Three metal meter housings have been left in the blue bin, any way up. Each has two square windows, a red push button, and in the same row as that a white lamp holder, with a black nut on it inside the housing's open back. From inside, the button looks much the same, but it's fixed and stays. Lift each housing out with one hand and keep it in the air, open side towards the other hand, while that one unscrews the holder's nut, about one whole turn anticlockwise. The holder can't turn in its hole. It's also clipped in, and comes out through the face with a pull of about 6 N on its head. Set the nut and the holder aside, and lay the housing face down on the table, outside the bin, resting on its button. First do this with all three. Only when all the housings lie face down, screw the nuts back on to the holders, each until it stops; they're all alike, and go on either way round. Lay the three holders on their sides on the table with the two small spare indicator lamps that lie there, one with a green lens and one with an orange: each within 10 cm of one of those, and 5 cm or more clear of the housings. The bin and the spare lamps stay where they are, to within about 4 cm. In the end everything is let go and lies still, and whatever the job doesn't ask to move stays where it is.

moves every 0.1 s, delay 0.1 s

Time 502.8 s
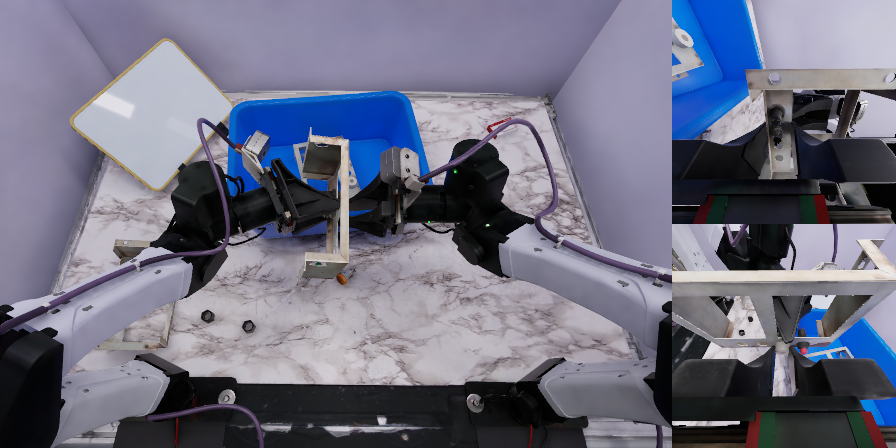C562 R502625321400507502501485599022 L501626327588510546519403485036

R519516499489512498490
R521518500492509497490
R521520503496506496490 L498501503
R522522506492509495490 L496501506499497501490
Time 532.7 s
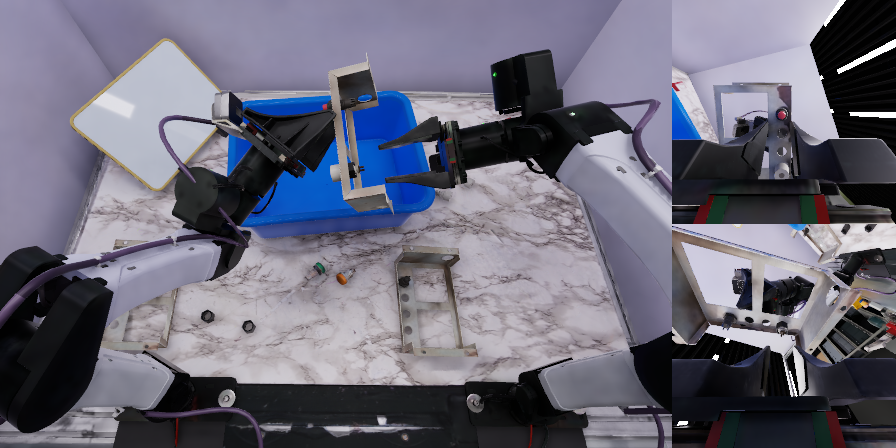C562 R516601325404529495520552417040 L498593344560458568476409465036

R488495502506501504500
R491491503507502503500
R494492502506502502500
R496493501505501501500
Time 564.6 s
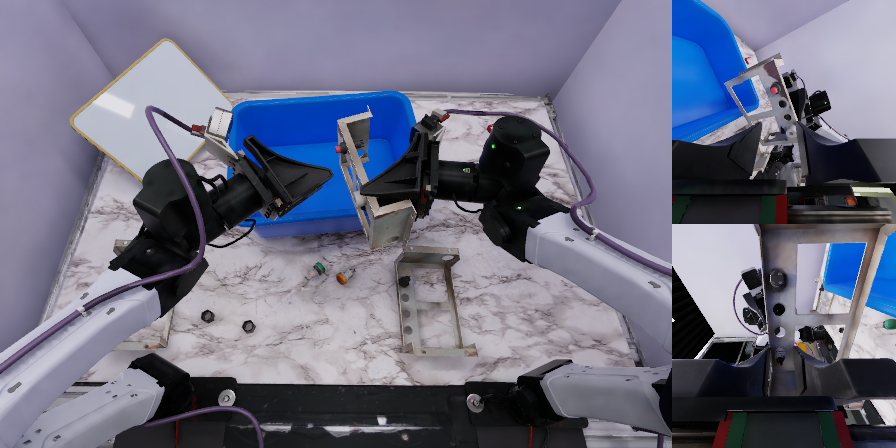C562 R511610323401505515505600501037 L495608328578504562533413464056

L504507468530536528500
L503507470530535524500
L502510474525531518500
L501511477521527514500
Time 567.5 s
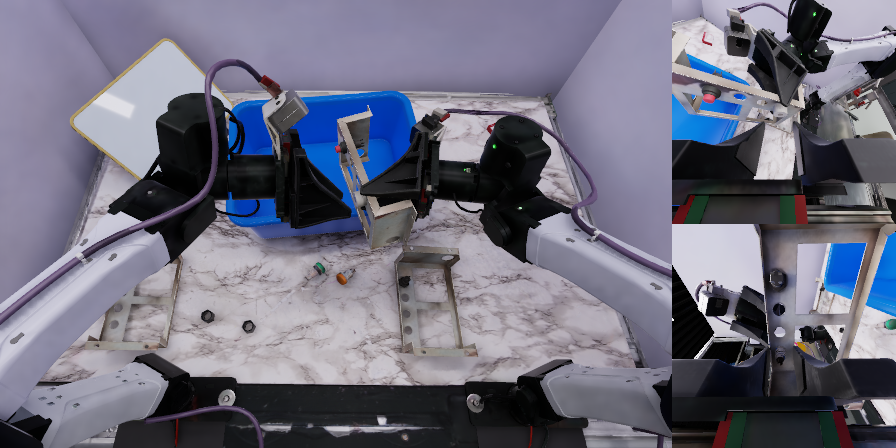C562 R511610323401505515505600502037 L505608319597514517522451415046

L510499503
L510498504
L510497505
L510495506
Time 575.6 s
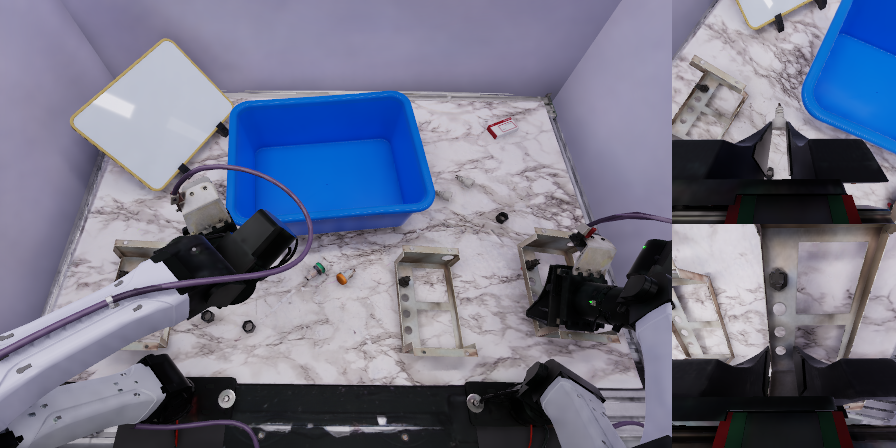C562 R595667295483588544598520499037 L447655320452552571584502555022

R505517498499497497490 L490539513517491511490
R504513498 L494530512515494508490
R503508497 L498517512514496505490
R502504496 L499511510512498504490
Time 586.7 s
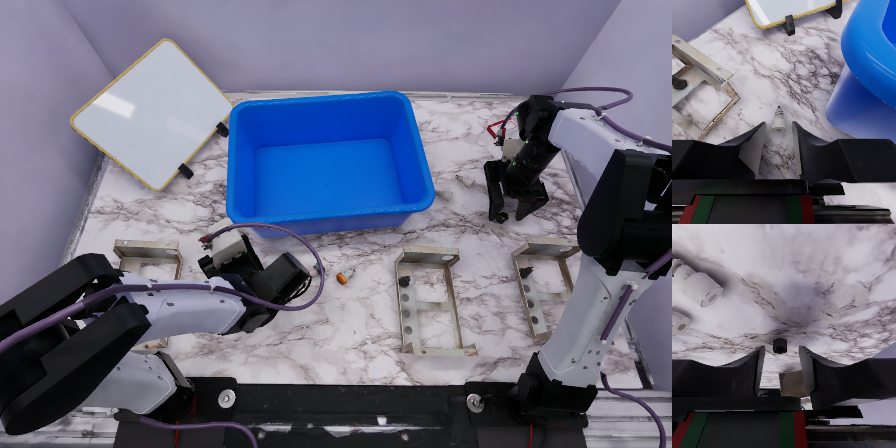C562 R594675351499600500600501500056 L444672324443529577581504559043

R497504498 L500502502
R497503499 L499501502
R498501500 L499501501
hold
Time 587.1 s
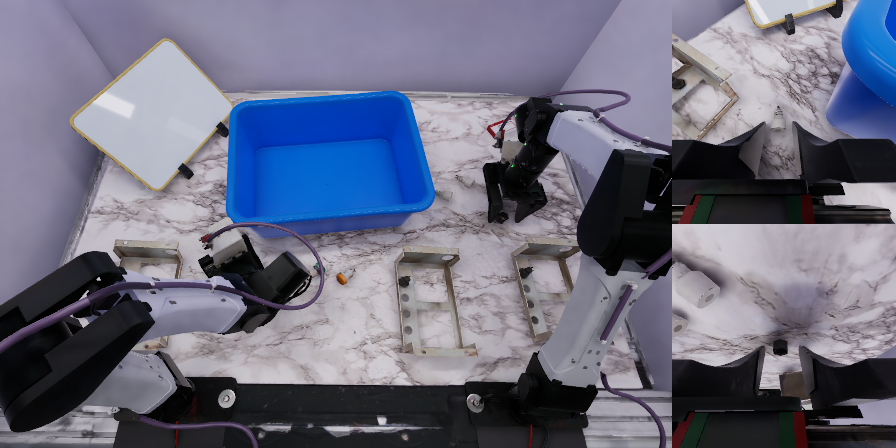C562 R593676350499600499600501500056 L444673325443530576580503559043

hold
hold
hold
R500500500500500500460 L500500500500500500460
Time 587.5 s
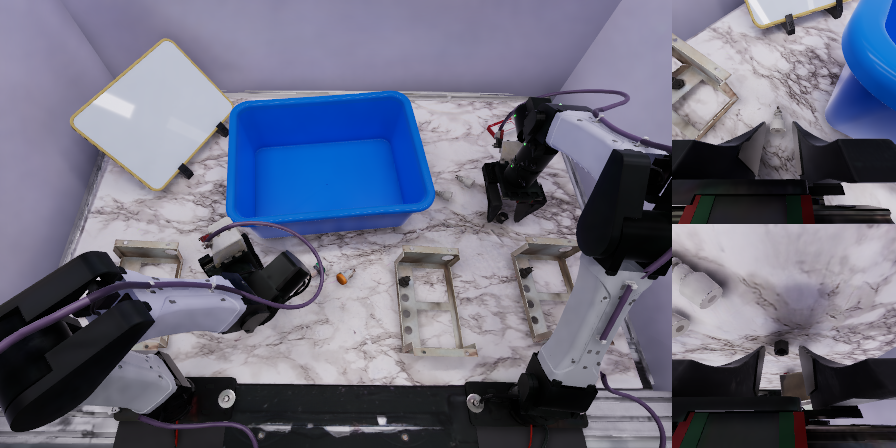C562 R593676350499600499600501501056 L444673325443530576580503559043

R500500500500500500460 L500500500500500500460
R500500499500500500460 L500500499500500500469
R500500500500500500480 L500500499500500500478
R500500500500500500481 L500500500500500500478
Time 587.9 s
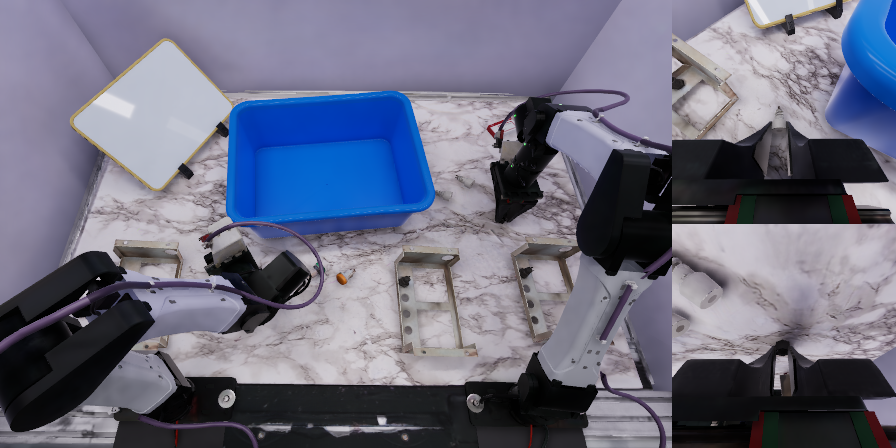C562 R593676350499600499600501500020 L444673325443530576580503559022

R500500500500500500481 L500500500500500500478
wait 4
L499489498500500501490
L498479497499500502490
R500489500 L500462496497504492490
R500478500 L504447498497508481490
R491462496504494504490 L510439500497514467490
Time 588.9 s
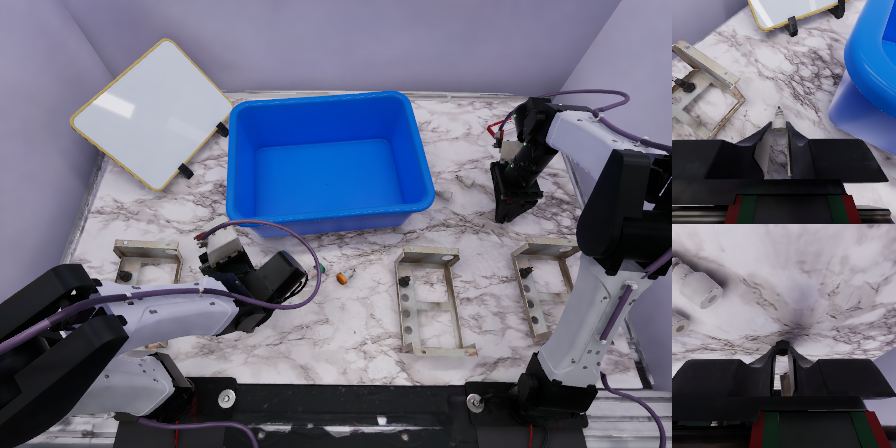C562 R593676350499600499600501500020 L443666323446534577582499558022

R482445494509487507490 L513442499496518460490
R466433490518475514490 L517449497494524460490
R453427484524465520490 L523454495494528461490
R446431477527459522490 L530457493496532462490
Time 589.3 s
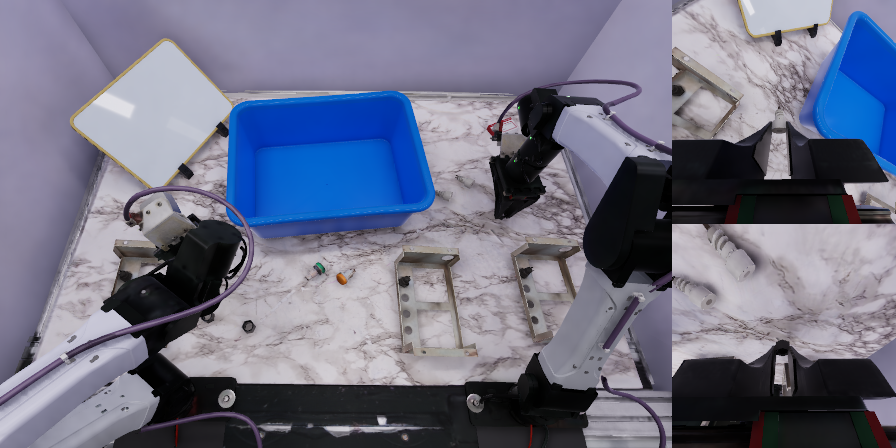C562 R586663346489599507598510515020 L441649323472551581579463550022

R445438479528456523490 L536456492500534463490
R446445482529456522490 L542458492504535464490
R446447484531456522490 L547456492509536465490
R446446484533456521490 L549453494514537466490
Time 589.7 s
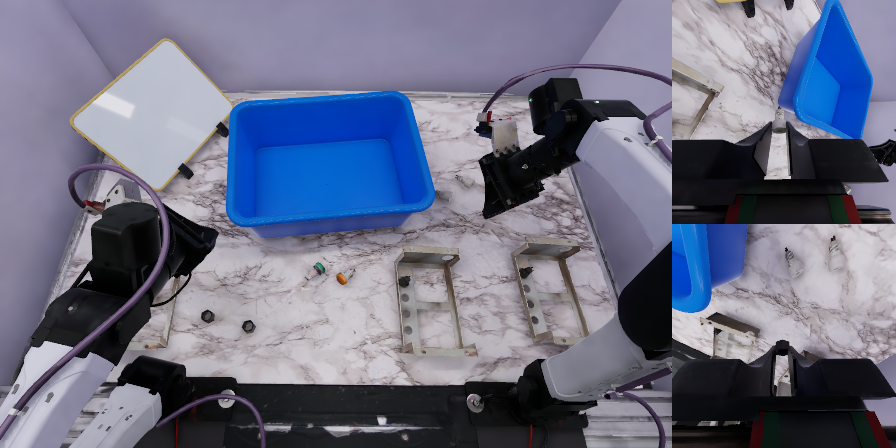C562 R570647338464591521582520554020 L445642321507557582570438537022

R445444483535456521490 L548448496518537468490
R445442483536456521490 L546445498523538471490
R445442482537456521490 L544446498526538474490
R445443481537457521490 L542448497528538477490
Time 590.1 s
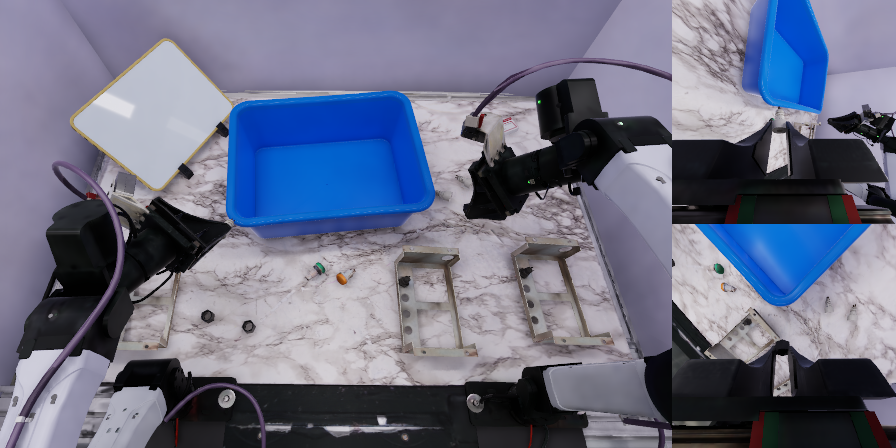C562 R554633331440576526552511585020 L455632321543541581555417513022

R445443479538458521490 L540448496530537479490
R446443479539458522490 L541444494533538482490
R446441478540459523490 L541440492536537485490
R447440479541460524490 L547442488536538488490
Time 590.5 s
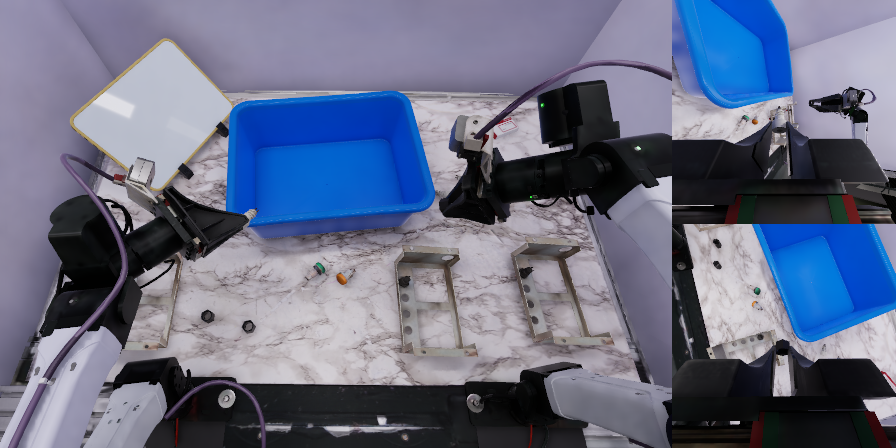C562 R540620324420556520517489598020 L465625322570515570535408485022

R447439478542461524490 L554445483535540490490
R448438478543462525490 L561448480533541493490
R449438477543463525490 L563448480534539495490
R452448479537469522490 L556444483534534497490
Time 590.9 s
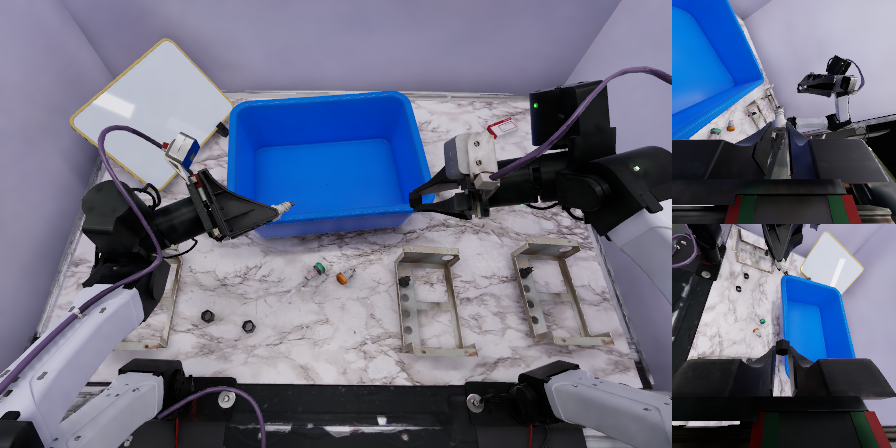C562 R525607317407535504488457590020 L483618320592497540514409460022

R454458480530475518490 L549441487536529496490
R462471486521484513490 L535450488531522497490
R469481492514490509490 L527462490526517497490
R482487499510495507490 L515474491518511498490
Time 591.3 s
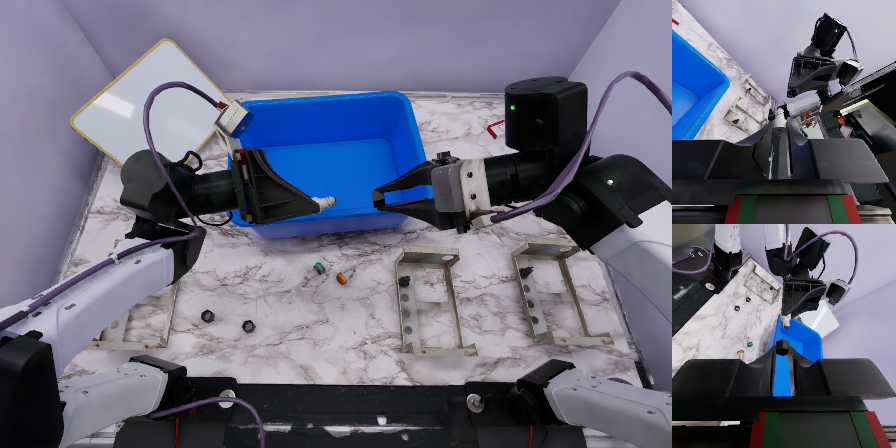C562 R512600311404525491477437574020 L496607318598488513499421439022

R491491502506499505490 L508479493515506498490
R497492503504500503490 L503483494512504498490
R499491503504501503490 L503483494511503498490
R499490502504500502490 L503484495511503498490
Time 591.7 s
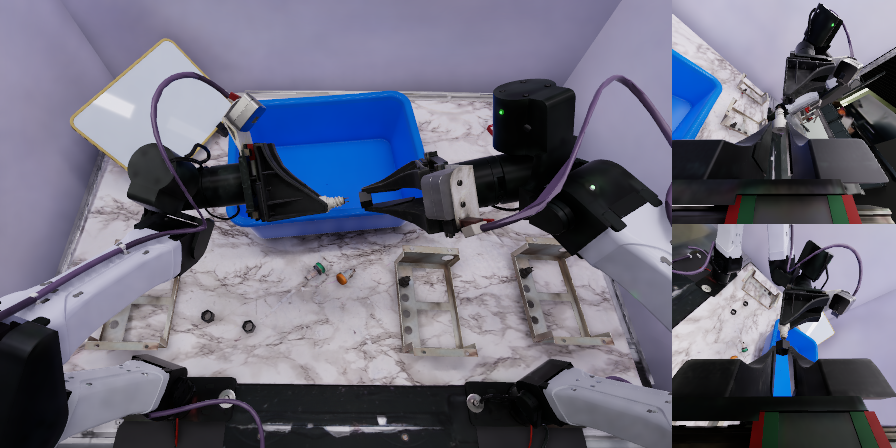C562 R510600311403523490477436573020 L497605317599487509496423436022

R499490502504500502490 L503484495510503499490
R499492501503500502490 L502486496509502499490
R499492501503500502490 L501490497506501499490
R500493501 L500496498503500499490
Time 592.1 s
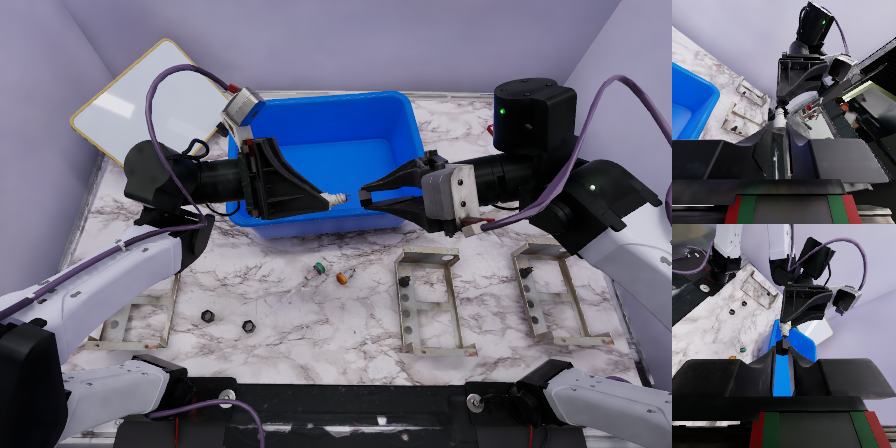C562 R510599312403522490478434572020 L498602316599485506494428430022

R500494500 L500498498
R500495499
R501496499
R501496499
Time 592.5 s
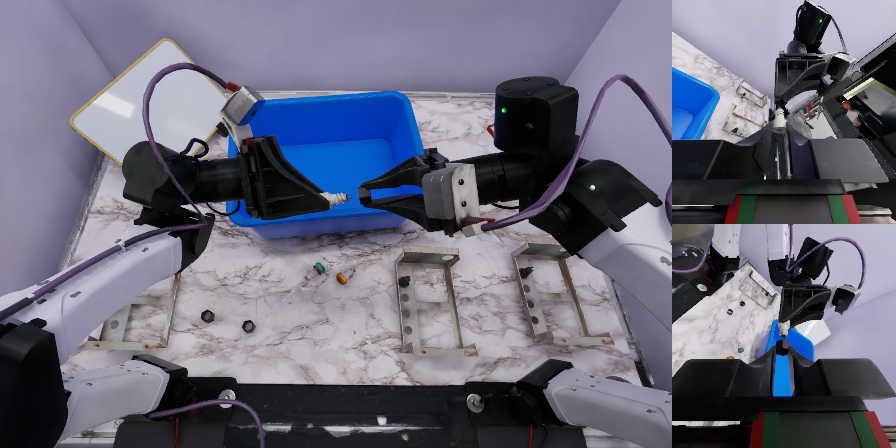C562 R510599312403522490478433571020 L498601316599484506493430429022

R501496499
R501496499
R500496499
R500497500 L500502501
L500502501
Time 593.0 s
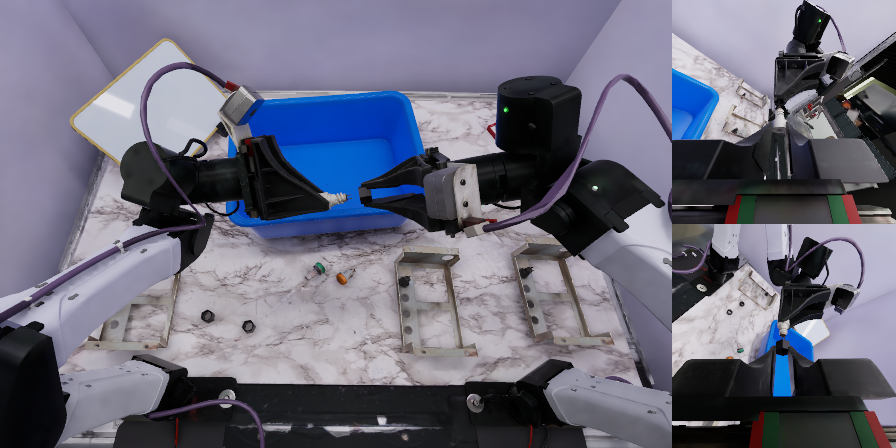C562 R510598312403521490478433571020 L498601315599484506493430429022

L500502501
L500502501
L500502501
R499503500 L500502501
R497505500499501502490 L500502501
R496505500 L500502501
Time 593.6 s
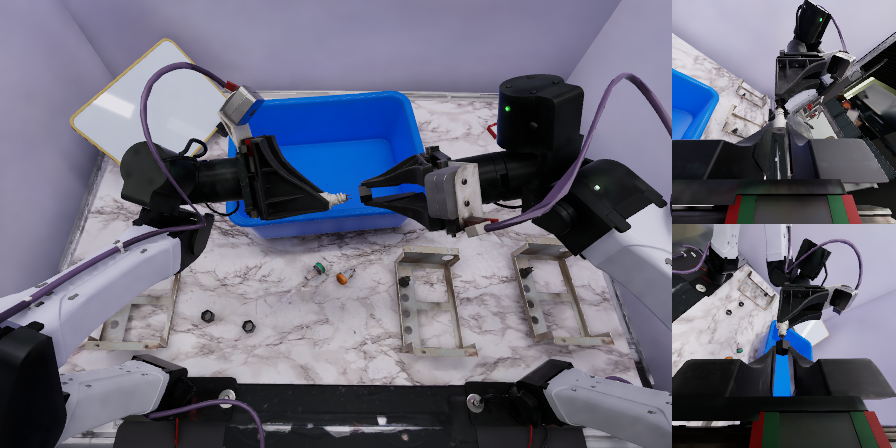C562 R510597312403521491479432570020 L498601315599484506493430429022

R496506500 L500502501
R498510500 L500502501
R499513501 L500502501
R500514501498501498490 L500502501
